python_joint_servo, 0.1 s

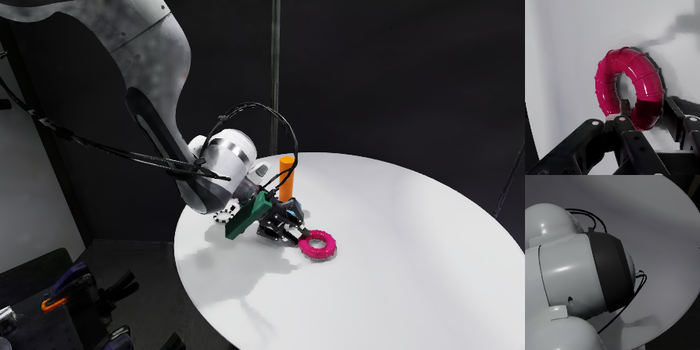R joints 2 36 -12 -117 -107 152 60, 626 -173 29, 45 -61 -66, -38 53 -75, 37. Camera 185 -493 500, 61 63 -48, 71 -70 -1
arm.servo_j([0.043, 0.630, -0.216, -2.036, -1.864, 2.649, 1.042])
arm.gripper.move(0.037)

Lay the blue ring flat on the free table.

arm.servo_j([0.046, 0.623, -0.216, -2.043, -1.860, 2.645, 1.036])
